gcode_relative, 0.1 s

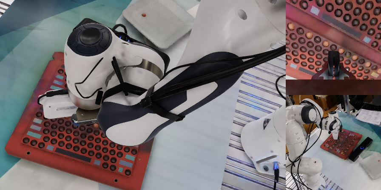R 496 152 55, 0 1 -100, -85 -52 -1, 0. Camera 385 415 733, 1 -50 -87, -93 -31 18

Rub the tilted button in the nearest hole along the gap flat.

G91 G1 X-2.1 Y-0.5 Z-3.2
